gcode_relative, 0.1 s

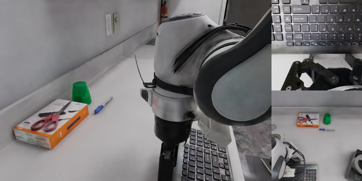R 419 -16 8, 0 1 -100, 1 100 1, 82. Camera 400 334 380, 24 -87 -42, -96 -27 0

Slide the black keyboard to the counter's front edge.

G91 G1 X-1.0 Y-0.3 Z-0.1 A0.0 B0.0 C0.0 S81.9
